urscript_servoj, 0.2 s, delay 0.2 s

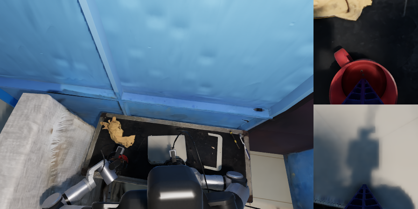R joints -28 -39 72 -122 8 79 -12, 302 -91 43, 62 9 -78, 14 -99 -1, 0. L joints -11 64 -42 -119 29 52 54, 309 243 31, 40 -17 -90, -38 -93 0, 2. Camera 56 25 1299, 47 -3 -88, -6 -100 0
servoj([-0.4884, -0.6861, 1.2519, -2.1213, 0.1334, 1.3708, -0.2018]) # right
rq_move(255) # right
servoj([-0.1901, 1.1092, -0.7382, -2.0698, 0.5148, 0.9093, 0.9381]) # left
rq_move(250) # left

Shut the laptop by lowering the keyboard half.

servoj([-0.4768, -0.8227, 1.2209, -2.3072, 0.0771, 1.4321, -0.2165]) # right
rq_move(181) # right
rq_move(216) # left
